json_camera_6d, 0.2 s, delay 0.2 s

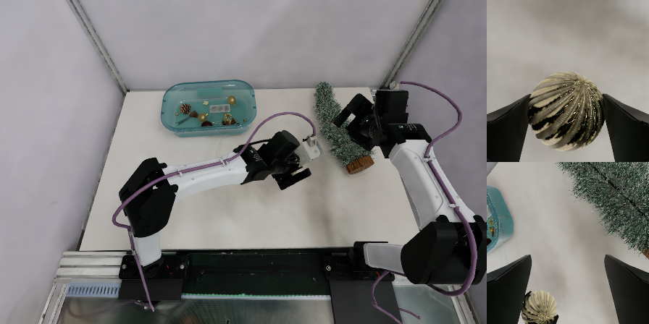R 310 -100 791, -3 -31 95, 80 56 20, 84. L 138 18 828, 59 -2 81, 40 88 -27, 78. Camera 855, -3 -51 -86
{"right": {"position": [0.310, -0.100, 0.791], "rotation": [0.598, -0.768, -0.231, 0.801, 0.562, 0.205], "gripper": 0.084}, "left": {"position": [0.138, 0.018, 0.828], "rotation": [0.704, -0.477, -0.526, 0.396, 0.879, -0.267], "gripper": 0.078}}

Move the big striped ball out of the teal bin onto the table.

{"right": {"position": [0.310, -0.100, 0.791], "rotation": [0.598, -0.768, -0.231, 0.801, 0.562, 0.205], "gripper": 0.084}, "left": {"position": [0.165, 0.068, 0.823], "rotation": [0.679, -0.483, -0.554, 0.414, 0.874, -0.254], "gripper": 0.038}}
